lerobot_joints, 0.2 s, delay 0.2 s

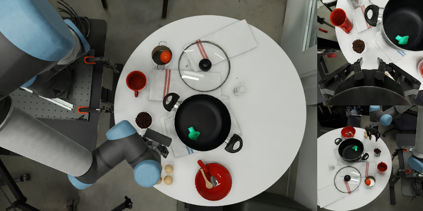R joints -228 -67 124 -136 -81 -119, 415 -200 148, -2 24 -97, 95 -31 -10, 50. Camera 438 -129 1058, -1 8 -100, 99 10 0
{"j1.pos": -227.5, "j2.pos": -67.5, "j3.pos": 124.3, "j4.pos": -135.5, "j5.pos": -81.4, "j6.pos": -119.5, "grip.pos": 59}

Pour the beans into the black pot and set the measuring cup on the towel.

{"j1.pos": -238.2, "j2.pos": -64.6, "j3.pos": 128.2, "j4.pos": -133.7, "j5.pos": -74.9, "j6.pos": -143.5, "grip.pos": 59}
